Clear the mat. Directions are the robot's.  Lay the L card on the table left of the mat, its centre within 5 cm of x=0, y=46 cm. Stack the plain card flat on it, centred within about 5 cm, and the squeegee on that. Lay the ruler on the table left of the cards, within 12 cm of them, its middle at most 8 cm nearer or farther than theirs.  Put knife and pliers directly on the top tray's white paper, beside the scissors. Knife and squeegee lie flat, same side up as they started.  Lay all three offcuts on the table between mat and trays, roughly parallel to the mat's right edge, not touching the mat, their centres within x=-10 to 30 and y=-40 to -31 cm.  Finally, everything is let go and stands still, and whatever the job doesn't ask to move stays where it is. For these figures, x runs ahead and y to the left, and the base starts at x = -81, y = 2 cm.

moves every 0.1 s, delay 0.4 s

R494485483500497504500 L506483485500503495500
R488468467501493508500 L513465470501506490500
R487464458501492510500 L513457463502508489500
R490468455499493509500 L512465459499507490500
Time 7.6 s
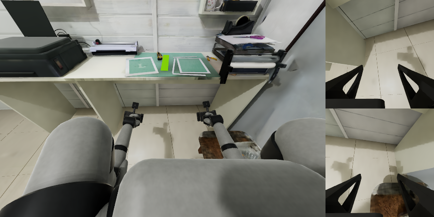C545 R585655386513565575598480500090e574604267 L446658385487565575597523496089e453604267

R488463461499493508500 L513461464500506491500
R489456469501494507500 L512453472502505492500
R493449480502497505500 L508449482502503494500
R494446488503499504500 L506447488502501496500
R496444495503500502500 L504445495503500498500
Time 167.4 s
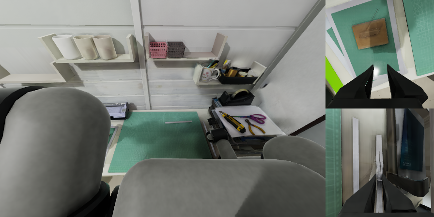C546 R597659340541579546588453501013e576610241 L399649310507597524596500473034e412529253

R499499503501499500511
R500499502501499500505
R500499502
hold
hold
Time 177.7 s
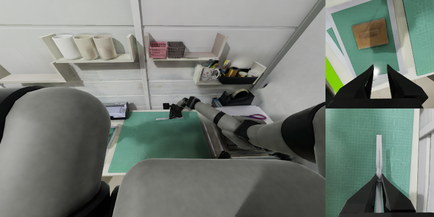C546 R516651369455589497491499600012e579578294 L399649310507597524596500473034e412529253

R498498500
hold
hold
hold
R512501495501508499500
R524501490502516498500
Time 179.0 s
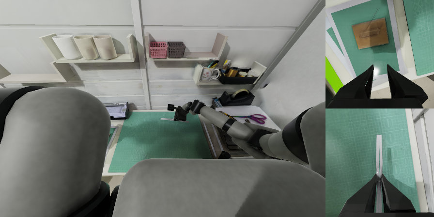C546 R526650364459591511518496598012e590581286 L399649310507597524596500473034e412529253

R532505486503519497500
R533504486503519497500
R533506485503519497500
R532506485503519497500
R532506484502519497500
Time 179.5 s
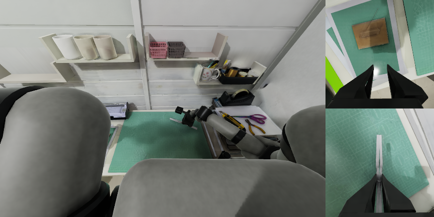C546 R541651359471591528549489586012e596587273 L399649310507597524596500473034e412529253

R530505484502519497500
R528504486503519497500
R527503486503519498500
R528504486503519498500
R530503486503519497500
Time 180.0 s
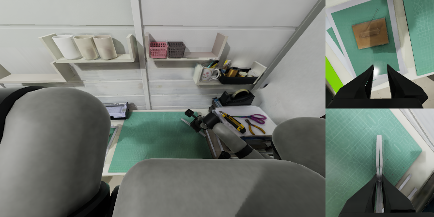C546 R558652352488591541574481564012e595596260 L399649310507597524596500473034e412529253

R529503485503519497500
R527502487503518497500
R523502489502515497500
R519501491502512498500e487505491
R512499495502508498500
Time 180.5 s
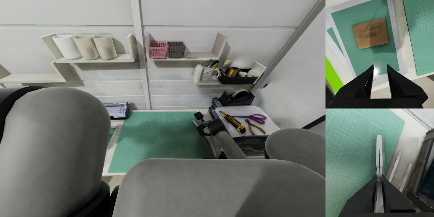C546 R572654346506588546590475535012e587605248 L399649310507597524596500473034e412529253

R510499496502506499500
R510499497502506499500
R512499496501507498500
R510499497501506498500
R511500497501506498500
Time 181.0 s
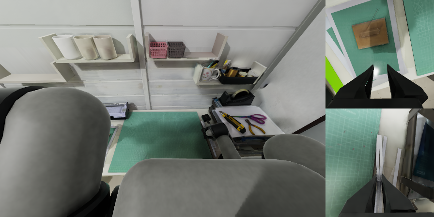C546 R581654342519587547595472515012e579609242 L399649310507597524596500473034e412529253

R512500496501505498500
R511500496501505498500
R510499496501504498500
R506499498501503499500
R504498500
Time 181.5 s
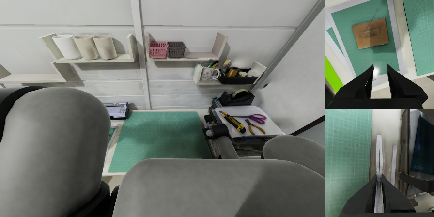C546 R584655341523586546595471506012e575610241 L399649310507597524596500473034e412529253

R504498500
R504498500
R504498500
R503498500
R502499501
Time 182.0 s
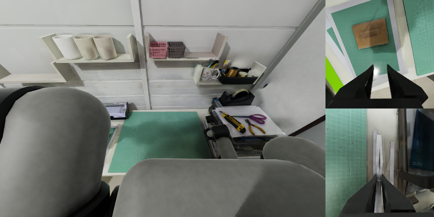C546 R586655339525586545596471502012e573611240 L399649310507597524596500473034e412529253

hold
hold
hold
hold
R504502500
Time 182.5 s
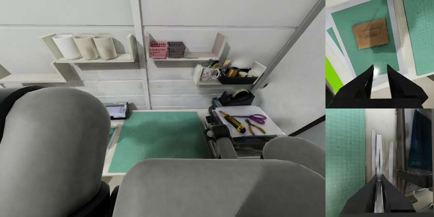C546 R586655339526585545595470502012e573611240 L399649310507597524596500473034e412529253

R508505500
R508507499
R504509498
R502509498
R502508498
R502507498
R501506499
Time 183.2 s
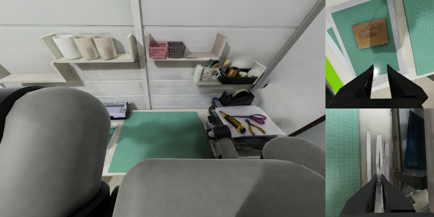C546 R590655340528584546595468500012e574611240 L399649310507597524596500473034e412529253

R500505499
R500505499
R499504499
R498503498
R498502499499499501514
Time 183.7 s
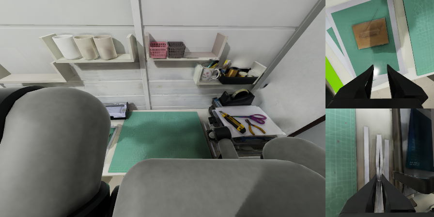C546 R592658340529584546595468500011e574611240 L399649310507597524596500473034e412529253

R498502499499499501511
R498502499499499501505
hold
hold
hold
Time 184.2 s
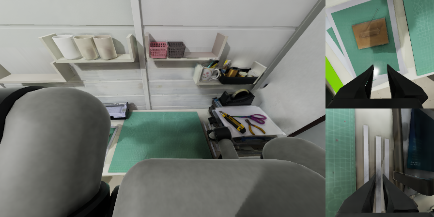C546 R592659340528584546595468500019e574611239 L399649310507597524596500473034e412529253

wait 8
R497493500
R493487500
R481470502501500502505
R470455505503500504505
R468458511506499511520
R470469512507500516518
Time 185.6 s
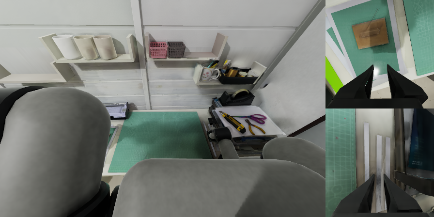C546 R591659339527585545595469501022e574611240 L399649310507597524596500473034e412529253

R473476511506500518527
R471476511506500519518
R484484507504501511509
R495492503502501504500
R500497500
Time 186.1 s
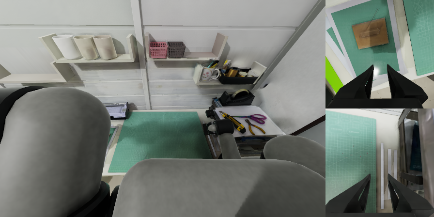C546 R576643342511586551599486502047e571611242 L399649310507597524596500473034e412529253

R500497500
R500497500
R500497500
R500498500
hold
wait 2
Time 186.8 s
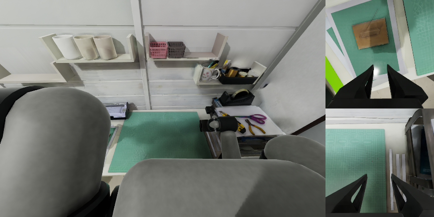C546 R571639345500584554600499502060e567612244 L399649310507597524596500473034e412529253

hold
hold
hold
hold
hold
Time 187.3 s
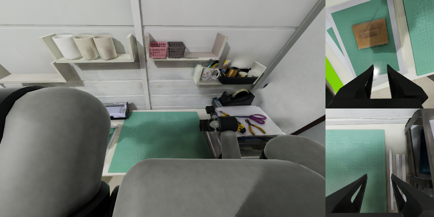C546 R571638345500584554600499501060e567612244 L399649310507597524596500473034e412529253

hold
hold
hold
hold
hold
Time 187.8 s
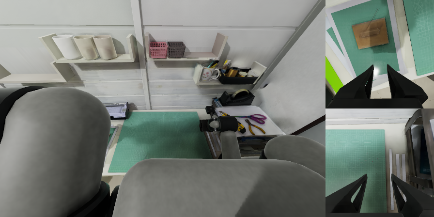C546 R571638345500584554600499501060e567612244 L399649310507597524596500473034e412529253

done
